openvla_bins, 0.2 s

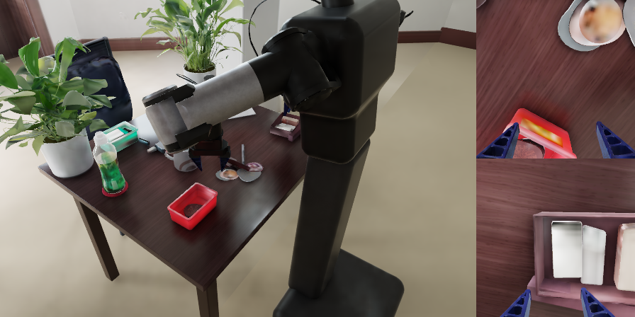R 202 -194 1446, -20 82 54, 45 -41 79, 42. L -88 32 1159, 3 69 72, 100 0 -4, 66. Camera 843, 0 -79 -62

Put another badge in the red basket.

128 128 128 128 128 128 102 144 111 144 124 170 164 163
